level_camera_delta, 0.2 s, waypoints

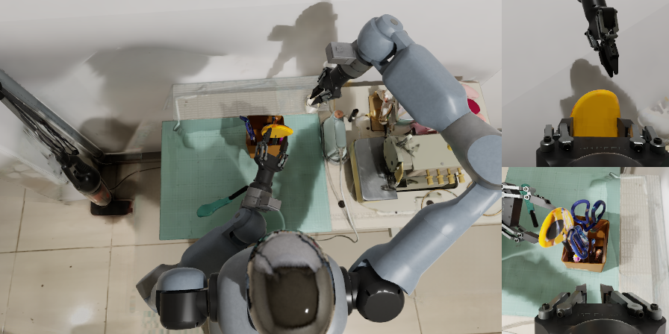R 172 967 502, -37 93 -4, -12 0 99, 18. L 71 1008 420, 30 -7 95, 79 58 -20, 58. Camera 1267, -1 96 29, 100 1 0

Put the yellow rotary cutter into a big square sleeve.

R501501501499500500501 L498510502500499499459
